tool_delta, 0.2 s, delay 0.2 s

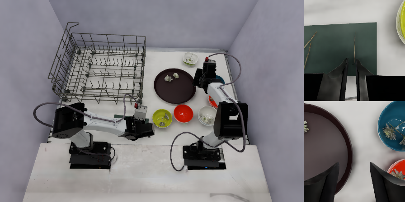R 314 865 581, 16 72 68, 97 2 -24, 56. L -53 935 329, 9 75 65, 99 3 -17, 13. Camera 976, 2 88 47, 100 -2 0

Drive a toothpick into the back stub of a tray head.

R517458525536504465501 L500500500500500500501
